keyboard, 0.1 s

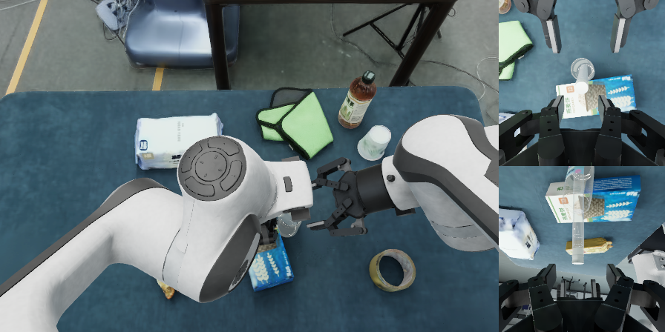R 108 635 190, -75 66 -4, 14 9 -99, 60. L 29 631 184, 21 97 15, 13 12 -98, 42. Camera 885, -1 92 40, 100 1 0

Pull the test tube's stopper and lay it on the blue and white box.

R> x1
